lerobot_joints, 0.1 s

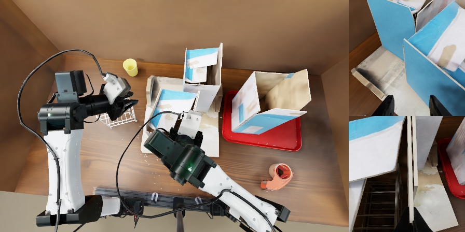R joints 54 98 110 -83 46 61, 296 -40 339, 70 -22 -68, -28 -96 3, 2. L joints 5 97 114 -73 46 46, 384 155 384, 44 -70 -57, -83 -55 4, 33. Camera 140 9 924, 32 0 -95, 0 -100 0
{"right_j1.pos": 53.8, "right_j2.pos": 97.7, "right_j3.pos": 109.6, "right_j4.pos": -82.9, "right_j5.pos": 45.6, "right_j6.pos": 61.4, "right_grip.pos": 3, "left_j1.pos": 5.2, "left_j2.pos": 97.4, "left_j3.pos": 114.0, "left_j4.pos": -73.2, "left_j5.pos": 46.3, "left_j6.pos": 46.4, "left_grip.pos": 35}

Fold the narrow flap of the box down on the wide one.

{"right_j1.pos": 53.6, "right_j2.pos": 96.4, "right_j3.pos": 109.8, "right_j4.pos": -82.9, "right_j5.pos": 48.2, "right_j6.pos": 63.4, "right_grip.pos": 0, "left_j1.pos": 6.3, "left_j2.pos": 95.6, "left_j3.pos": 113.1, "left_j4.pos": -72.3, "left_j5.pos": 46.8, "left_j6.pos": 46.6, "left_grip.pos": 36}
